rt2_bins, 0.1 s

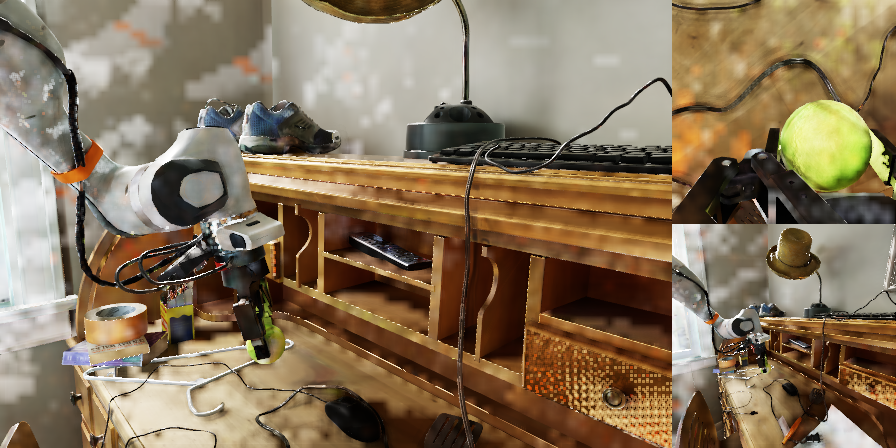R 712 -158 132, 15 -18 -97, 79 61 1, 61. Camera 236 -655 453, 78 59 -18, 61 -80 1

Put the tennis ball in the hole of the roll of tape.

0 128 140 134 130 129 131 188
